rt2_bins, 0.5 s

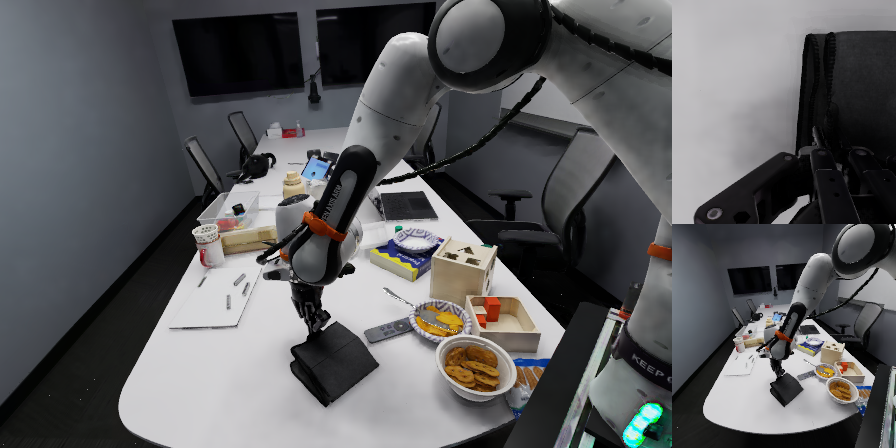R 568 175 54, -4 0 -100, -100 8 4, 9. Camera 65 522 624, 68 -60 -43, -69 -72 -8

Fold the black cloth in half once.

0 130 128 119 129 129 128 255
